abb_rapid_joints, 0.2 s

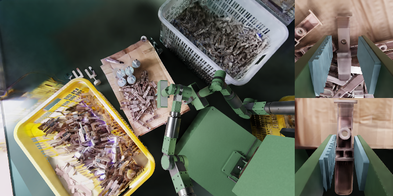R joints 107 -100 -94 -103 9 111 -57, 365 -140 344, 13 29 -95, 91 -41 0, 19. L joints -135 -117 152 -49 -20 94 81, 534 -43 372, 13 9 -99, -59 81 0, 28. Camera 512 103 1309, 8 -11 -99, -80 -60 0
T_ROB_R: MoveAbsJ [106.6,-99.9,-93.7,-103.5,8.5,111.1,-56.7], vmax, fine, tool0;
T_ROB_R: g_MoveTo 19.3;
T_ROB_L: MoveAbsJ [-135.2,-117.0,152.3,-49.0,-19.8,94.3,80.8], vmax, fine, tool0;
T_ROB_L: g_MoveTo 27.5;

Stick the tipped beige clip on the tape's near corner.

T_ROB_R: MoveAbsJ [106.4,-99.7,-93.9,-103.1,8.7,110.5,-57.0], vmax, fine, tool0;
T_ROB_R: g_MoveTo 0.0;
T_ROB_L: g_MoveTo 28.4;
